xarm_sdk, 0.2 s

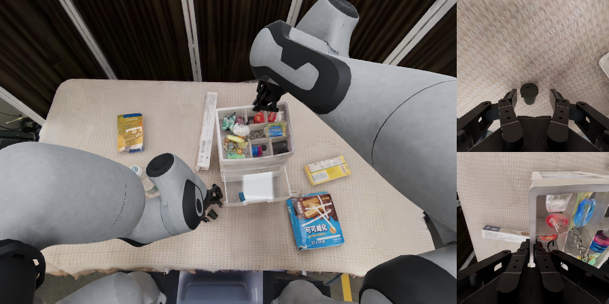R 540 -85 239, -4 34 -94, -99 -16 -2, 5. L 262 38 27, -16 -32 -93, 78 -62 7, 52. Camera 146 -14 849, 37 1 -93, 5 -100 1
right.set_servo_cartesian([540.3, -85.1, 238.7, -179.1, 20.1, -80.2])
right.set_gripper_position(50)
left.set_servo_cartesian([261.5, 37.6, 27.3, 175.4, 20.3, 50.1])
left.set_gripper_position(516)

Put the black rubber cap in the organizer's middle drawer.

right.set_servo_cartesian([536.5, -83.9, 228.7, -179.8, 19.9, -80.7])
right.set_gripper_position(0)
left.set_servo_cartesian([254.8, 39.7, 23.3, 176.6, 20.0, 51.4])
left.set_gripper_position(518)
